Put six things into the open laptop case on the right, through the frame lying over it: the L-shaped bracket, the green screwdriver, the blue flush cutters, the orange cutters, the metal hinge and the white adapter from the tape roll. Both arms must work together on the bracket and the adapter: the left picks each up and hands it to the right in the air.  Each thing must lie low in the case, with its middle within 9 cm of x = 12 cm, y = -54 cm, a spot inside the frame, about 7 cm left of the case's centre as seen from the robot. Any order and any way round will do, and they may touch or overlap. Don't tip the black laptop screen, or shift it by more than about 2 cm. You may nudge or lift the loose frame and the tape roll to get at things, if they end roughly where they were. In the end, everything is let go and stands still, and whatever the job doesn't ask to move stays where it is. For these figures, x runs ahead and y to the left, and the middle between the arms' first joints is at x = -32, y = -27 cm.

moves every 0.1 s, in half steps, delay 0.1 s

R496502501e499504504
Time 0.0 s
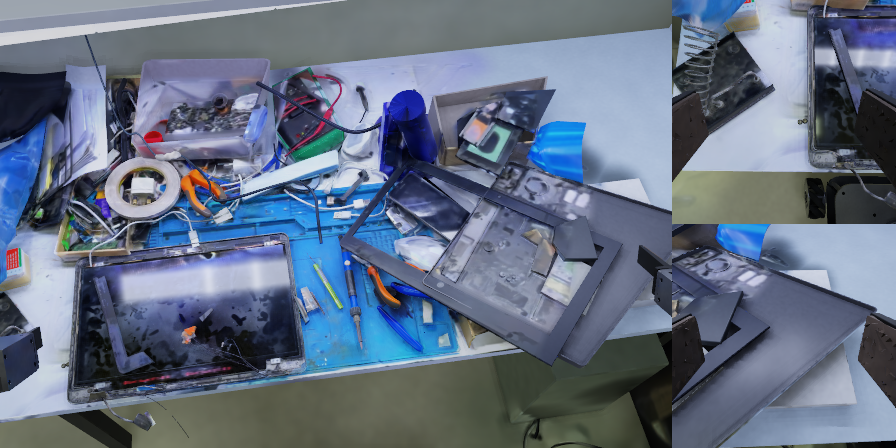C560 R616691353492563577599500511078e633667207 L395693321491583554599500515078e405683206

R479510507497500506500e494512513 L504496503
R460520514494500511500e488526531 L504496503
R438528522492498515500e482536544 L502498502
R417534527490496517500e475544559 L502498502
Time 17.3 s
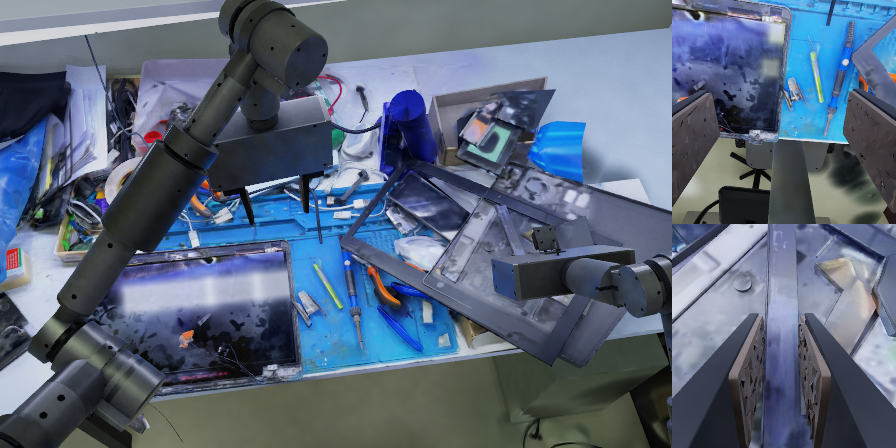C560 R569705355493585552599500514015e605685242 L482680362503600491597500524065e435651305

hold
R500512502
R500524502
R502528500498502498490
R502518500e529506510
R500504498500500500514e529506512
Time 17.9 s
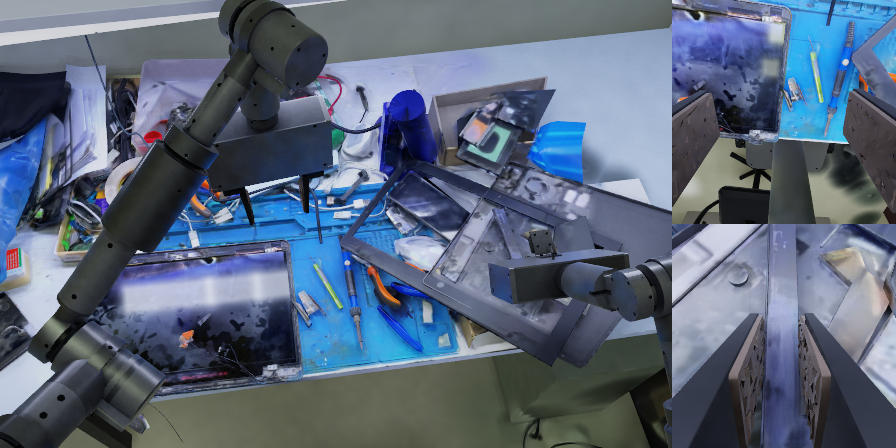C560 R569709356494585552599499513015e607685242 L482680362503600491597500524065e435651305

R502500502502500500511
hold
hold
hold
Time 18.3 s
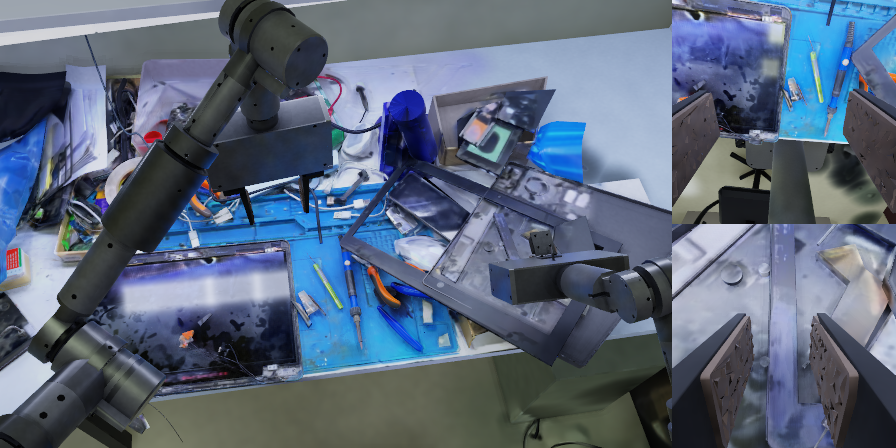C560 R569709356494585553599499513027e609686243 L482680362503600491597500524065e435651305

hold
R500472500
R500444500
R476426501487490494492
R454416499475482490492e437502659
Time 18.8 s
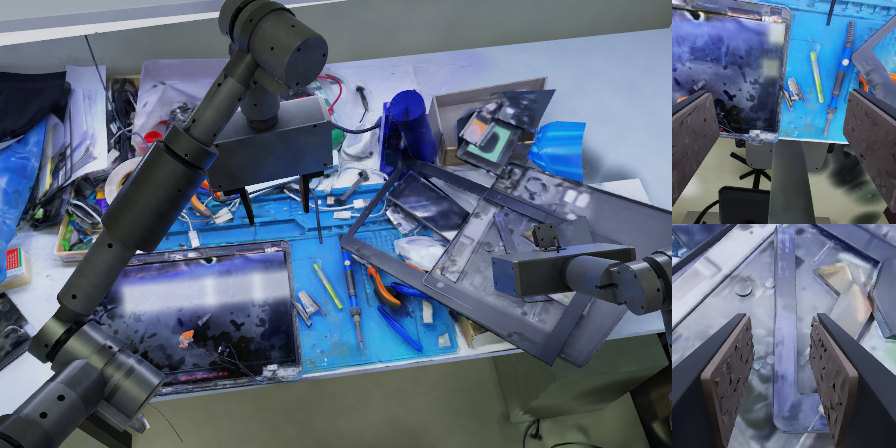C560 R568700355495588548599497516022e605686250 L482680362503600491597500524065e435651305

R465446503486490496500e467498602
R487480506
hold
hold
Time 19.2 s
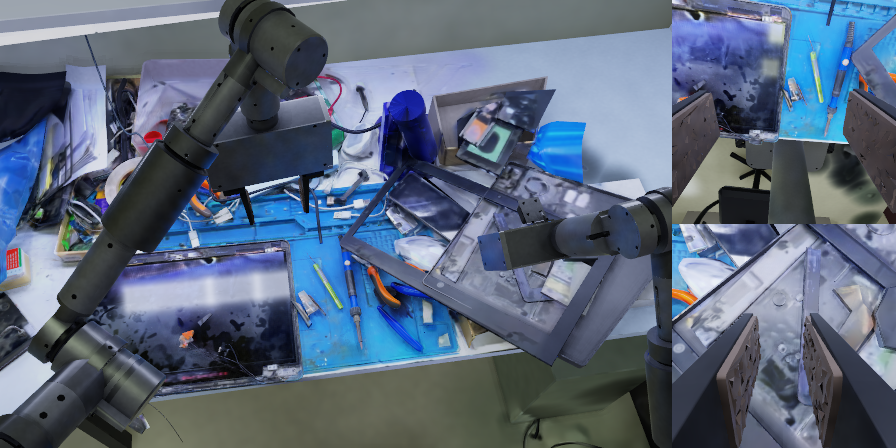C560 R562692355493590543598498521020e599686265 L482680362503600491597500524065e433652304

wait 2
L490510511502500498500e492506497
L464536537511500493500e465526487
L426566568524502489500e432550470
L383588586536504491500e406568450
L346596589543504498500e389574432
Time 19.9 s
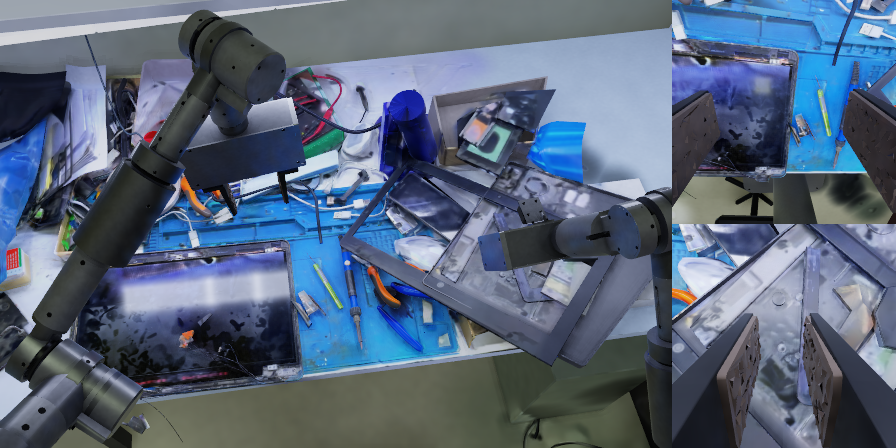C560 R562692355493590543598498521020e599686265 L467692375509599509597489520065e422659298

L319590579543508508500e383568417
L312574558542512516500e390558406
L324554534538512519500e402546405
L361538515527512520500e425532419
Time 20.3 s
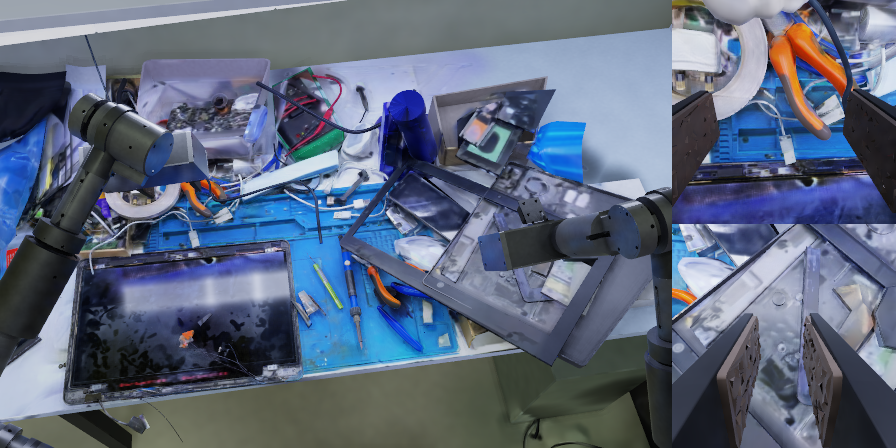C560 R562692355493590543598498521020e599686265 L430707389502592540600494508065e401671283

L413522502516508514500e455516449
L466510499505502505500e483506477
L492504499
hold
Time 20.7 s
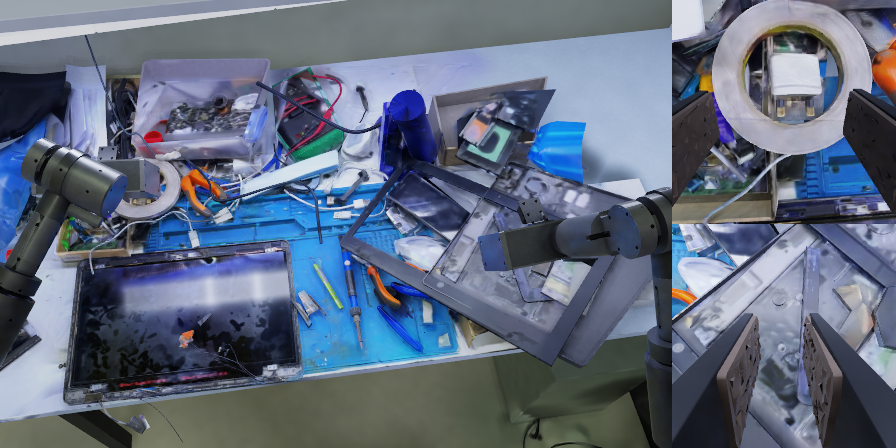C560 R562692355493590543598498521020e599686265 L419709390498589546600500504065e393674274

hold
hold
R492502501498498502500e497500506
R469508506496494501500e494498515
R440516510495490503500e492496529
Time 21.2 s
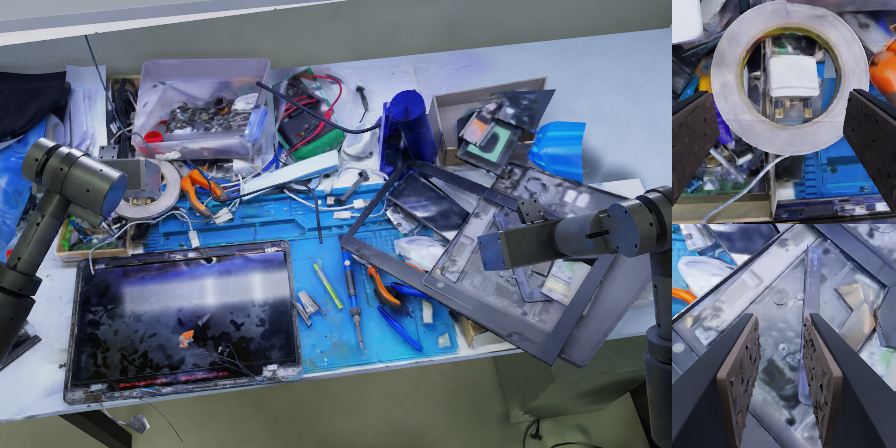C560 R560694356492591541597498522020e599686267 L419709390499589547600500504065e393674274

R414522508493484505500e488494539
R396528507490480503500e483490552
R382530503488478502500e477486563
R375536498484478500500e474482569
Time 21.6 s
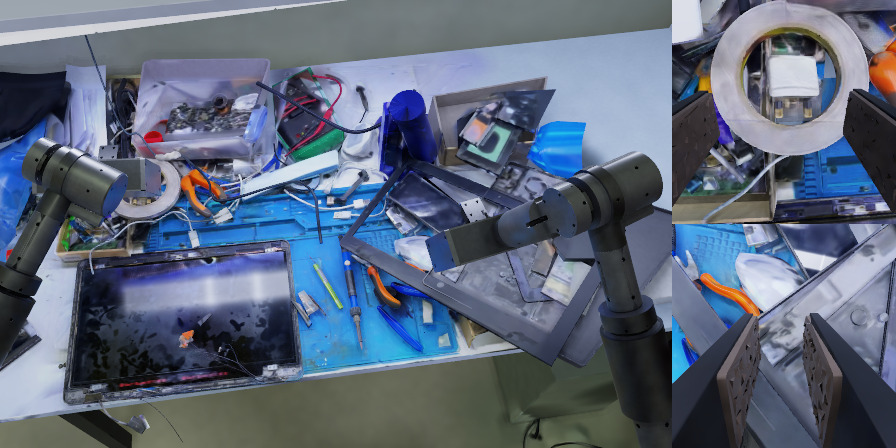C560 R539700357485594532593503536020e595684277 L419709390499589547600500504065e393674274

R378538495484478498500e469476574
R384536492484478496500e469470576
R397538487483482494500e467464576
R411538489483486492500e465458576
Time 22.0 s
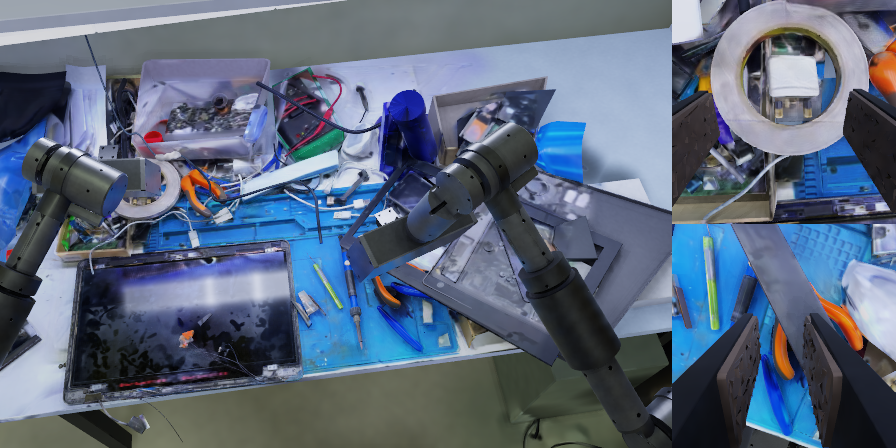C560 R514709355484597517587506549020e589678293 L419709390499589547600500504065e393674274

R428534494484490488500e464454572
R444530498486494486500e462452565
R457526502488498486500e466452558
R471520508490502488500e471454550
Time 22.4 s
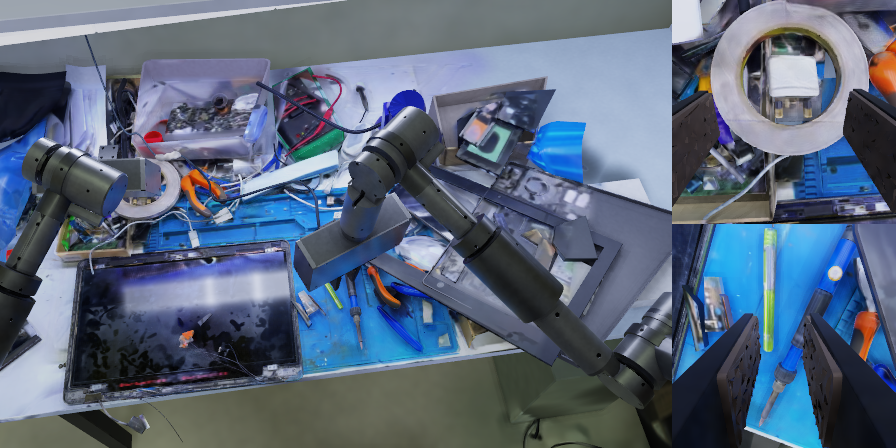C560 R501716353493600504585504552020e582669306 L419709390499589547600500504065e393674274

R480514511492504489500e474458541
R490510511493504489500e479464531
R494504511497504493500e487474522
R497502508e492486511
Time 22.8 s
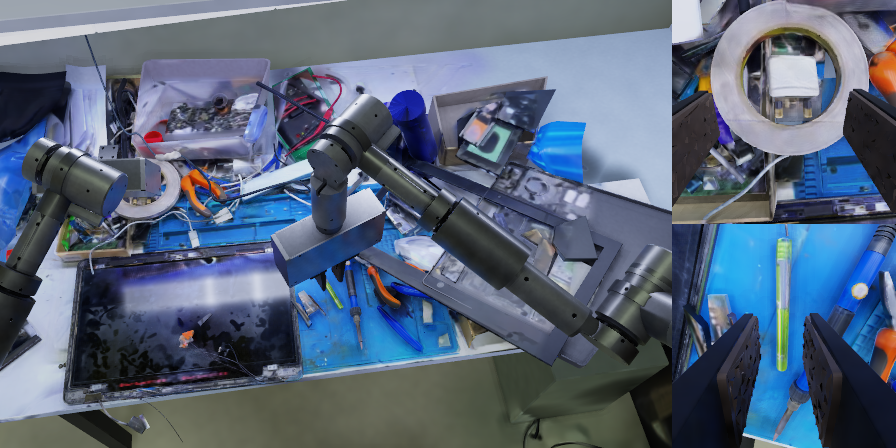C560 R498719355500600500587500549020e577662313 L419709390499589547600500504065e393674274

Re497494504
hold
hold
hold
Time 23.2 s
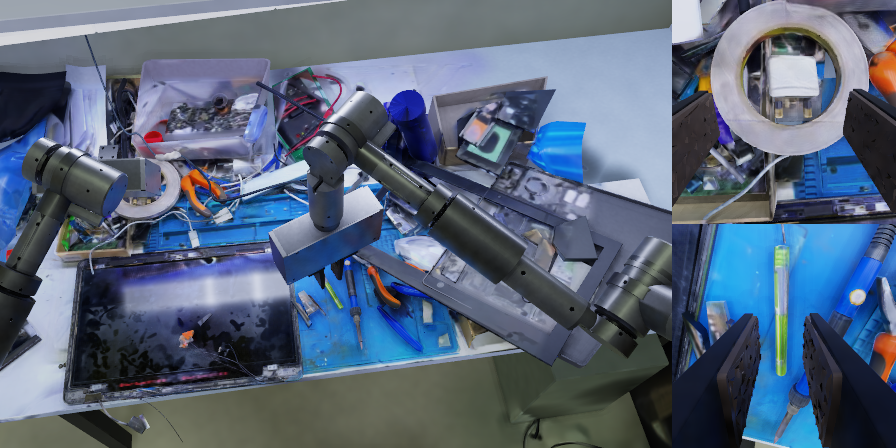C560 R498719356500600500587500549020e577661314 L419709390499589547600500504065e393674274

hold
R500504500
R498506500
R500506500
R500508500
R500508500e488504486
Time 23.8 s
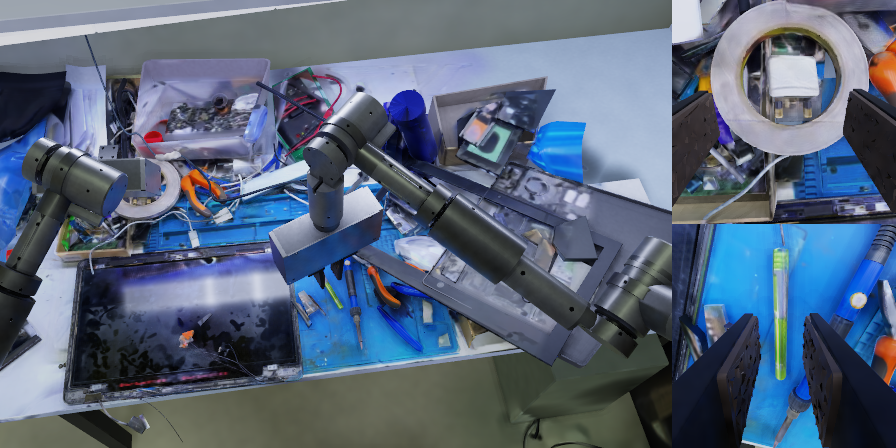C560 R498720356500600500587500549020e577661314 L419709390499589547600500504065e393674274

R500506500e486504484
R498508500
R498508500
R500508500
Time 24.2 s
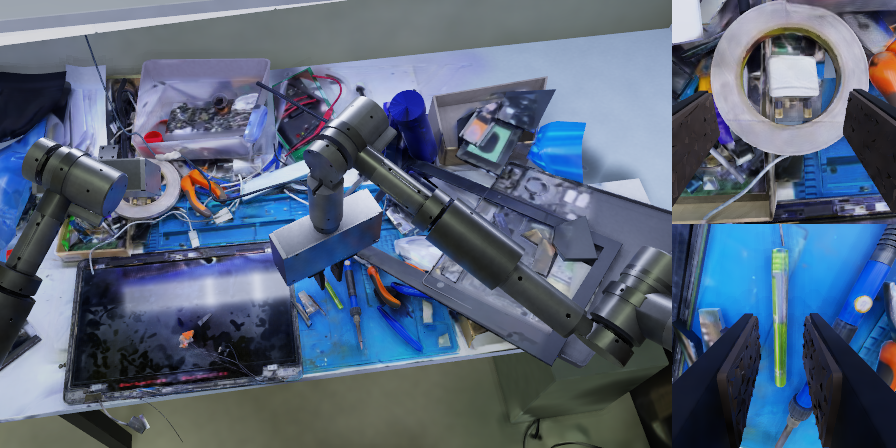C560 R498722356500600500587500549020e575662312 L419709390499589547600500504065e393674274

R500508500
R500508500e490502488
R500506500e488502486
R500508498
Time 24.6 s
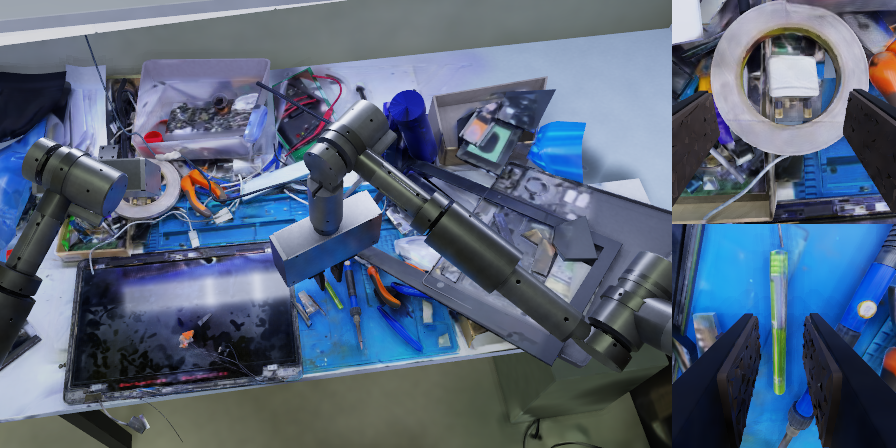C560 R498723356500600500587500549020e575662311 L419709390499589547600500504065e393674274

R500508500
R500506500
R500506500
R500506500
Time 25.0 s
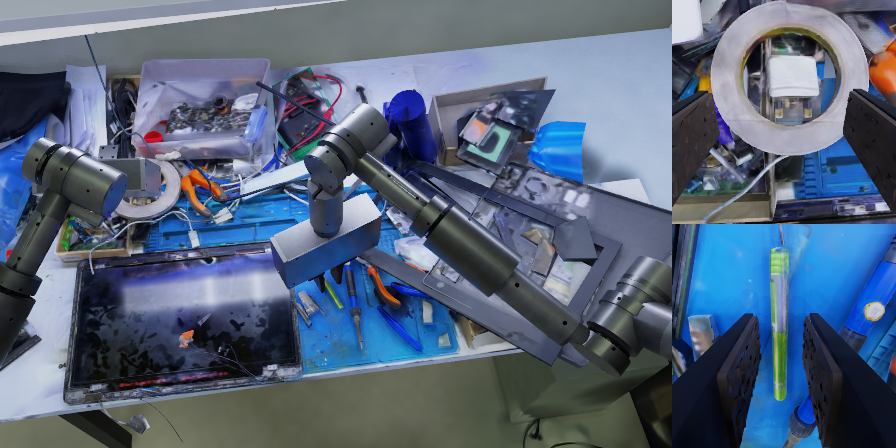C560 R498725356500600500587500549020e574663310 L419709390499589547600500504065e393674274

R500506500
R500506500e490500488
R500506500e490500488
R500506498
